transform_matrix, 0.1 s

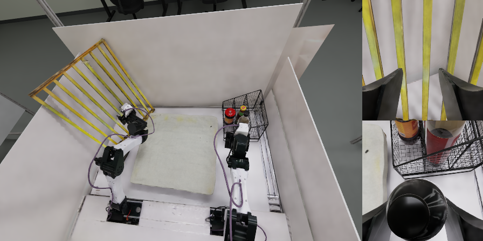R 387 -344 193, 85 -9 -52, -11 -99 0, 65. L 513 348 284, 46 86 22, 88 -48 4, 53. Camera -12 -196 1064, 51 17 -84, 9 -99 -14
right matrix: 0.516 -0.109 0.850 0.387 -0.057 -0.994 -0.094 -0.344 0.855 0.000 -0.519 0.193; gripper: 0.065
left matrix: -0.138 0.876 0.462 0.513 -0.178 -0.481 0.859 0.348 0.974 0.037 0.222 0.284; gripper: 0.053

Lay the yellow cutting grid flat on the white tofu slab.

right gripper: 0.024
left matrix: -0.108 0.865 0.490 0.520 -0.203 -0.502 0.841 0.342 0.973 -0.008 0.230 0.274; gripper: 0.052
